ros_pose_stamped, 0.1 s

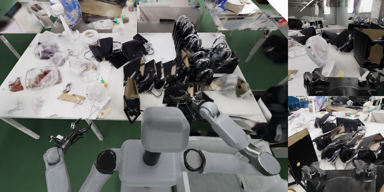R 480 -189 289, 72 51 -47, 57 -82 -3, 88. L 298 444 185, 89 -36 -27, -37 -93 1, 88. Camera -164 34 1199, 56 0 -83, 2 -100 1
right_pose: {position: {x: 0.4797, y: -0.1893, z: 0.2893}, orientation: {x: -0.822, y: -0.248, z: -0.486, w: 0.163}}
right_gripper: {position: 0.0878}
left_pose: {position: {x: 0.2981, y: 0.4439, z: 0.1849}, orientation: {x: 0.785, y: -0.146, z: 0.590, w: 0.119}}
left_gripper: {position: 0.0878}

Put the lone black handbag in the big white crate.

right_pose: {position: {x: 0.4743, y: -0.1315, z: 0.2794}, orientation: {x: -0.827, y: -0.257, z: -0.464, w: 0.188}}
